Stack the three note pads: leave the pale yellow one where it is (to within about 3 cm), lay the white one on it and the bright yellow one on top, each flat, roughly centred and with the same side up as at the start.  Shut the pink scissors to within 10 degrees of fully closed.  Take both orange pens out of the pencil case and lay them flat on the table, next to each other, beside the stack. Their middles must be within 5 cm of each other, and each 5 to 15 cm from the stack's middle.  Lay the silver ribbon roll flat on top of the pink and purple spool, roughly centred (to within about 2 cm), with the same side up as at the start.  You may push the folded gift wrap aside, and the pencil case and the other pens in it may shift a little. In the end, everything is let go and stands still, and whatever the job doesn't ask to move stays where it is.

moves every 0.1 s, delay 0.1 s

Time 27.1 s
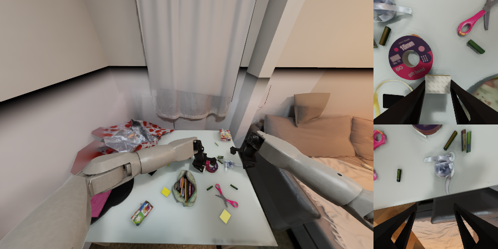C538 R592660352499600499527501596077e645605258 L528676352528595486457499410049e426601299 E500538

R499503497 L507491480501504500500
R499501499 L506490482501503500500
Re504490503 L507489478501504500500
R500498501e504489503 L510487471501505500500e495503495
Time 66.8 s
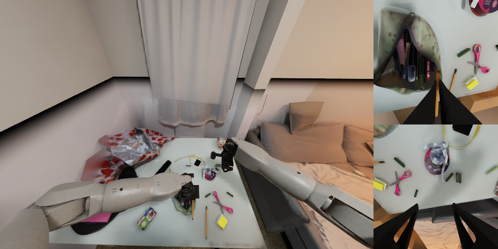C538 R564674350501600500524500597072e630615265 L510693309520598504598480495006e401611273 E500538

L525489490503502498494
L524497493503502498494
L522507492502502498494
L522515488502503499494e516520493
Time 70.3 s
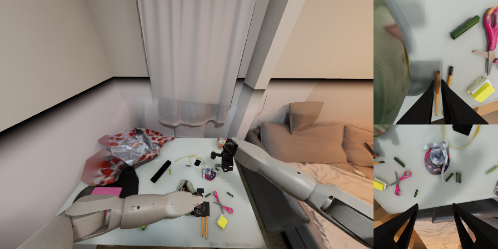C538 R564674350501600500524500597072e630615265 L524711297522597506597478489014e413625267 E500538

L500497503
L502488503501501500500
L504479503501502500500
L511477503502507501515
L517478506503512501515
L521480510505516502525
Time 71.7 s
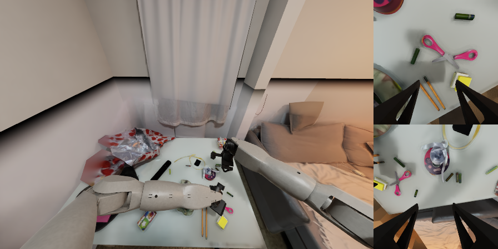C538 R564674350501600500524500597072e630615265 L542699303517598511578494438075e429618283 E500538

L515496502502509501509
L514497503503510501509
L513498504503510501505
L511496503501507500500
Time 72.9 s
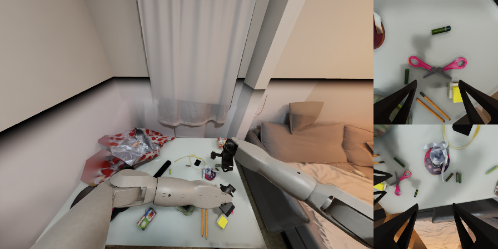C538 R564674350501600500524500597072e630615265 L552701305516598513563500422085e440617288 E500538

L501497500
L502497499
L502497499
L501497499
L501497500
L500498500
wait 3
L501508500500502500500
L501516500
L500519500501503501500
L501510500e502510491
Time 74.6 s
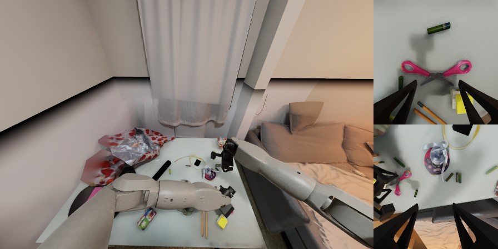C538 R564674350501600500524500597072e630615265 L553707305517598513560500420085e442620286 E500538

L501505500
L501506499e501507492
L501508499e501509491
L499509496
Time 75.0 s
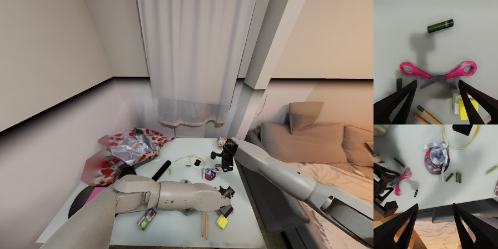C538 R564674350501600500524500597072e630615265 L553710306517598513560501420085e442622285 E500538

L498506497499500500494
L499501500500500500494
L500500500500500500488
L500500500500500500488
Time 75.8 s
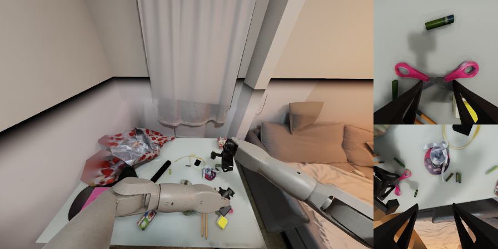C538 R564674350501600500524500597072e630615265 L553711305517598513559500420059e442623283 E500538

L499500499500500500488
L499500499500500500488
L499500499499500500488
L500499499499500500488
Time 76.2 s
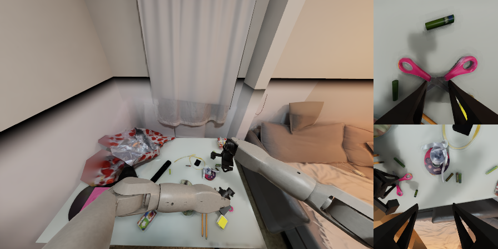C538 R564674350501600500524500597072e630615265 L553711305517598513559500420043e442623283 E500538

L500499499499500500488
L500499499500500500488
L501499498499500500488
L501499498499500500488
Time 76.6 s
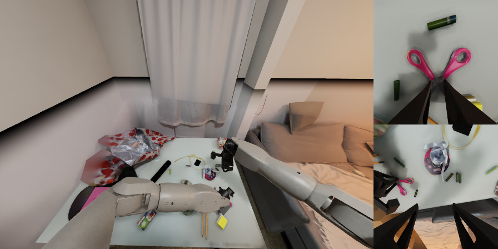C538 R564674350501600500524500597072e630615265 L553711306517598513560501420023e442623283 E500538

L501499498499500500488
L502499497499500499490
L502499496499500499491
L501499497499500500494
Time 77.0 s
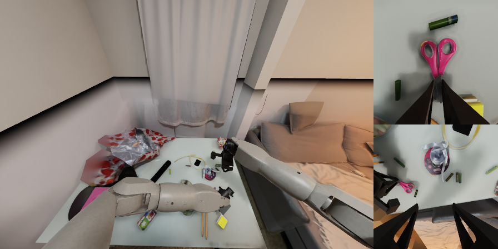C538 R564674350501600500524500597072e630615265 L552711306516598514560501420016e442623283 E500538

L501500498499500500504
L501500498
hold
hold
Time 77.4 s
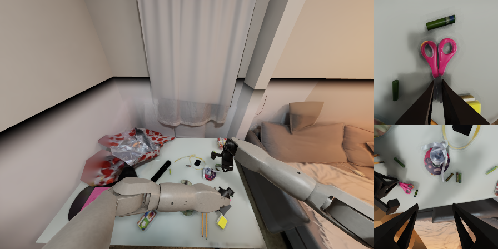C538 R564674350501600500524500597072e630615265 L553711306517598512560500420016e442623283 E500538

hold
L500499500501501500520
L500499500501501500520
L498499502501500500514
L496499505
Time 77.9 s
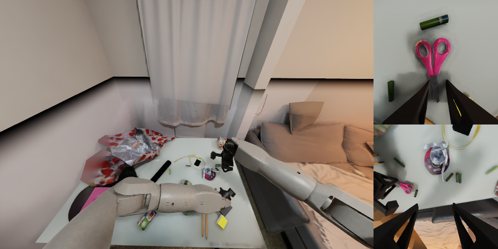C538 R564674350501600500524500597072e630615265 L554711304518598511559499419034e443623283 E500538

L498498505
L498498504
L498498504
L497490504
L497482503
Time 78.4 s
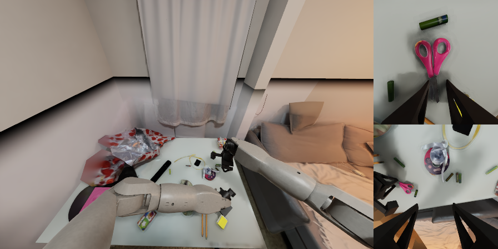C538 R564674350501600500524500597072e630615265 L554711304518598512559499419034e442623283 E500538

L495472498
L495465494
L490457491
L484453490
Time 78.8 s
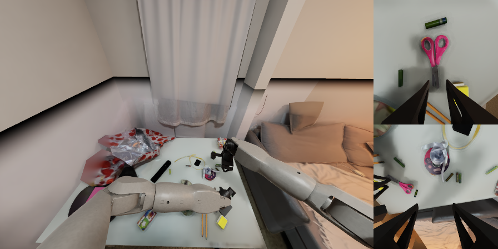C538 R564674350501600500524500597072e630615265 L551702302517598512560499420034e437621284 E500538

L485457491e479473515
L488463493e485469519
L495475502
L502485505
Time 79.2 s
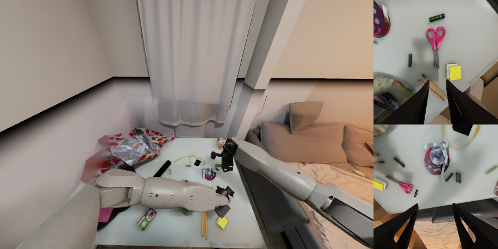C538 R564674350501600500524500597072e630615265 L544691298516598511559499420034e430614287 E500538

L503495502
L502498497
L503497497
L503496498
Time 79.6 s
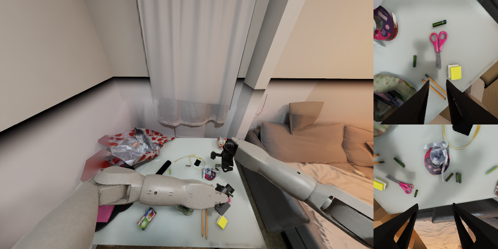C538 R564674350501600500524500597072e630615265 L544687300517598513560500420034e429612289 E500538

L503496499
L502497499
L502497499
L501498500
hold
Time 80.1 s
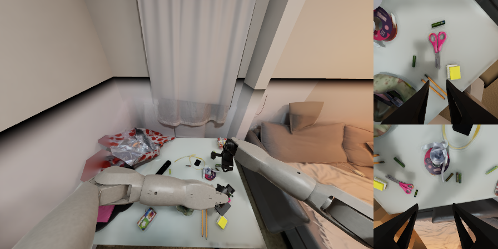C538 R564674350501600500524500597072e630615265 L545687299517598513559500420034e429612289 E500538

hold
hold
hold
hold
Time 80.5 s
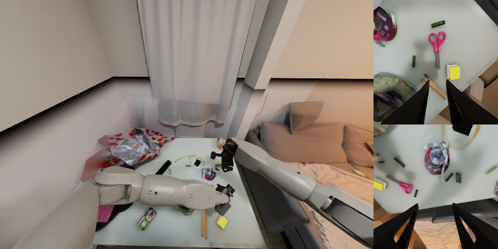C538 R564674350501600500524500597072e630615265 L545687299517598512559500419034e429612289 E500538

hold
hold
hold
hold
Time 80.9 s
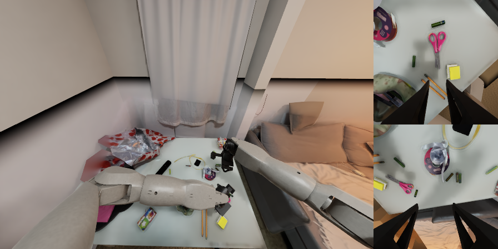C538 R564674350501600500524500597072e630615265 L545687299517598512559500419034e429612289 E500538

hold
hold
hold
hold
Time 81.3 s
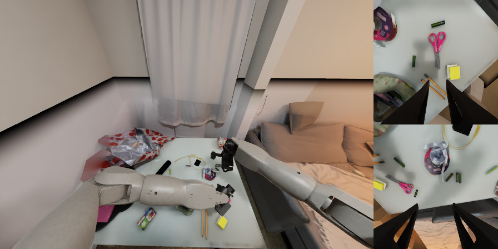C538 R564674350501600500524500597072e630615265 L545687299517598512559500419034e429612289 E500538

done
